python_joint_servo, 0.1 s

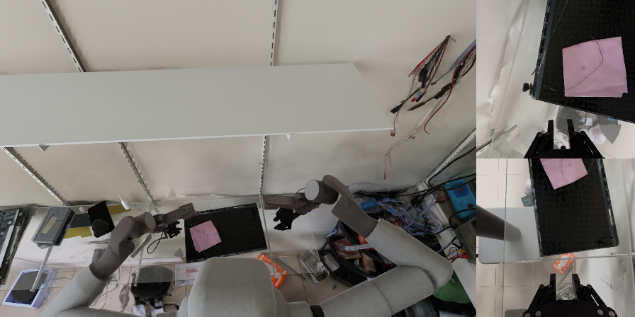R joints 123 70 -114 -115 44 39 68, 343 -181 134, 1 43 -90, 100 -3 0, 25. L joints -31 63 25 -128 7 62 -78, 385 209 69, 33 -29 -90, -92 -31 -24, 20. Camera -56 -5 1047, 62 -4 -78, -6 -100 0
right.servo_j([2.139, 1.221, -1.996, -2.011, 0.775, 0.674, 1.184])
right.gripper.move(0.025)
left.servo_j([-0.541, 1.104, 0.437, -2.228, 0.118, 1.077, -1.369])
left.gripper.move(0.020)

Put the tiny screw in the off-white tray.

right.gripper.move(0.026)
left.servo_j([-0.910, 1.155, 0.815, -2.155, 0.056, 1.043, -1.392])
left.gripper.move(0.017)
